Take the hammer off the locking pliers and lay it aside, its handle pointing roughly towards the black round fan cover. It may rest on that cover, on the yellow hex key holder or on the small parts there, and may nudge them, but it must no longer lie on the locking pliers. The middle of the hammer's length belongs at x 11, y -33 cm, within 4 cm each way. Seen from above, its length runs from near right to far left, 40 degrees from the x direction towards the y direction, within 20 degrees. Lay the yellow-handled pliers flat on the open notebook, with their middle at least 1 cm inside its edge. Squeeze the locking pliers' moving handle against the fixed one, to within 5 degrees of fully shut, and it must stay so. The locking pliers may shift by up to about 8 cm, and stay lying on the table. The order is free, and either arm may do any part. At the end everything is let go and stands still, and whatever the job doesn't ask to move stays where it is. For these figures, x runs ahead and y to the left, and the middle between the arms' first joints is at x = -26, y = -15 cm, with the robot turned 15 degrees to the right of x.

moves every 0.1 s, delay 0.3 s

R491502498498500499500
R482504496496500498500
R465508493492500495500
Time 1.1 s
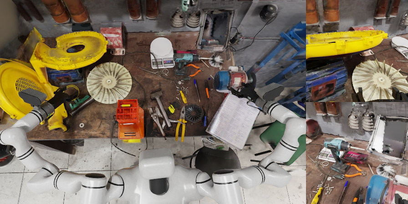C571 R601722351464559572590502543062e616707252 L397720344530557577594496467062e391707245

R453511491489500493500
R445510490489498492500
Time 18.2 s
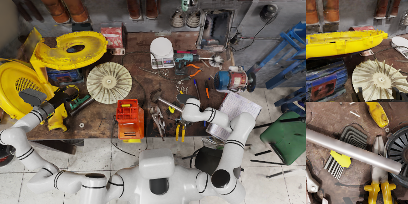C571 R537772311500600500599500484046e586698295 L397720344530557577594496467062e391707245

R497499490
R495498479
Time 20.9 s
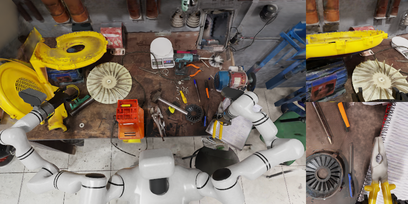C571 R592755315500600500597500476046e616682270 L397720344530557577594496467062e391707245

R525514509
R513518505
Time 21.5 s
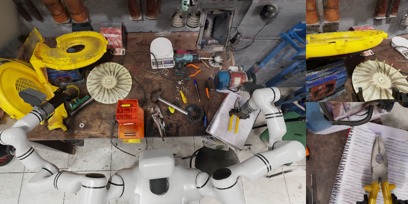C571 R611761322501600500596499471046e617683269 L397720344530557577594496467062e391707245

hold
hold
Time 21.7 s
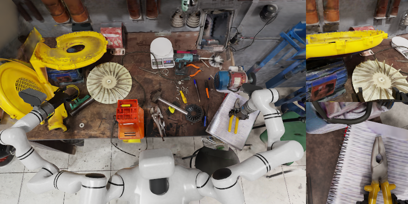C571 R611765321501600500596499471046e617685269 L397720344530557577594496467062e391707245

R501500500501501500518
R501500500501501500518
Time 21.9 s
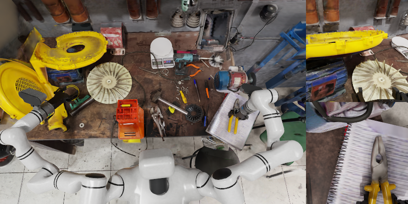C571 R611765321501600500596499471046e617685269 L397720344530557577594496467062e391707245

R501500499500500500515
hold
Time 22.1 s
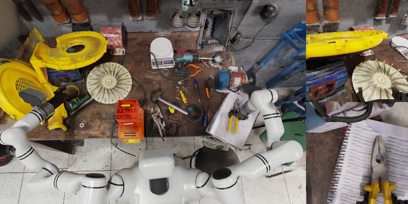C571 R611765321501600500595499470047e617685269 L397720344530557577594496467062e391707245

hold
hold
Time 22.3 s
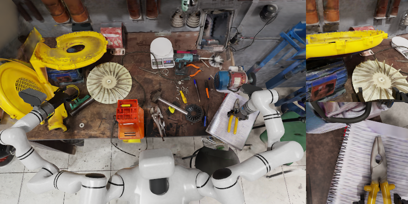C571 R611765322501600500595499470061e617686268 L397720344530557577594496467062e391707245

hold
R500489499
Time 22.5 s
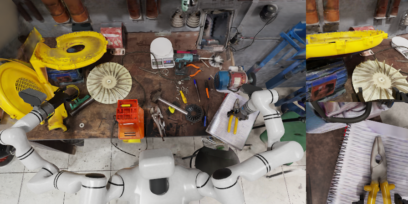C571 R611765322501600500595499470061e617685268 L397720344530557577594496467062e391707245

R500477498
R501460498
R501450496
R502456498
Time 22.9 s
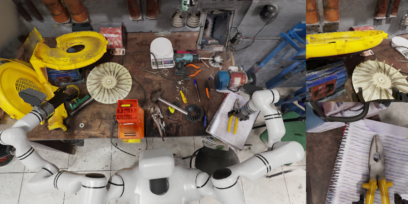C571 R611761320501600500595499470061e617683268 L397720344530557577594496467062e391707245

R502467499
R501482500
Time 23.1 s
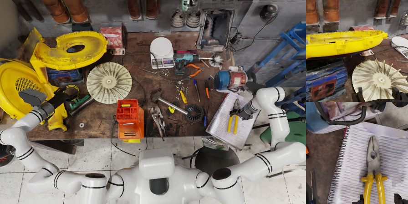C571 R612751319500600500595500470061e617678268 L397720344530557577594496467062e391707245

R500493501
hold
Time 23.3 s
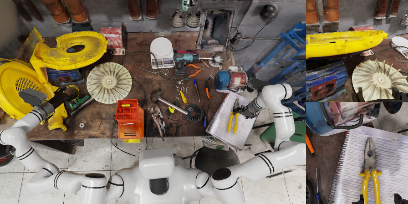C571 R612744319501600500595499470061e617674268 L397720344530557577594496467062e391707245

hold
hold
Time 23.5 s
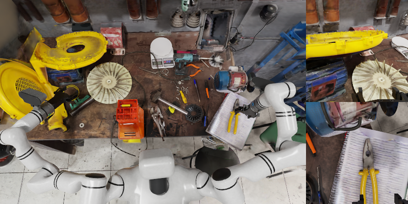C571 R612743319501600500595499470061e617673268 L397720344530557577594496467062e391707245

hold
hold
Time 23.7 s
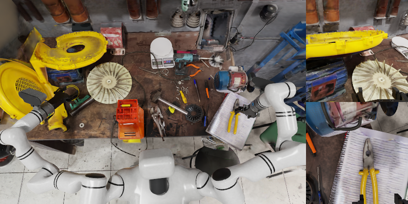C571 R612743319501600500595499470061e617673268 L397720344530557577594496467062e391707245

hold
hold
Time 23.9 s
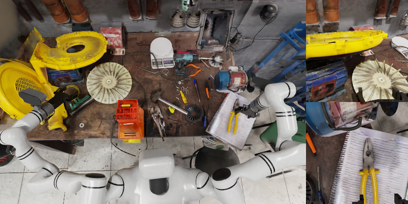C571 R612743319501600500595499470061e617673268 L397720344530557577594496467062e391707245

hold
hold
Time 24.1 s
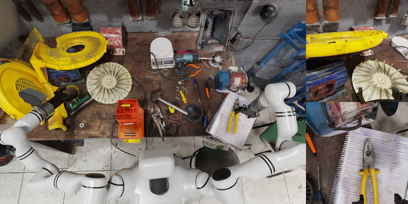C571 R612743319501600500595499470061e617673268 L397720344530557577594496467062e391707245

hold
hold
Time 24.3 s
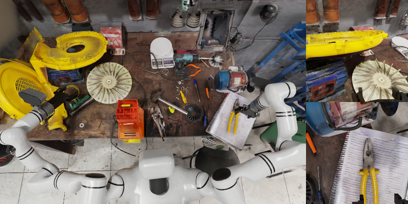C571 R612743319501600500595499470061e617673268 L397720344530557577594496467062e391707245

hold
hold
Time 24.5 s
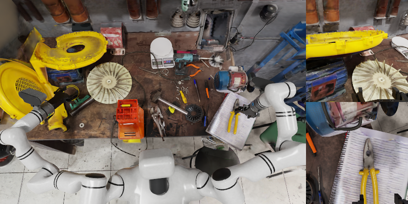C571 R612743319501600500595499470061e617673268 L397720344530557577594496467062e391707245

done
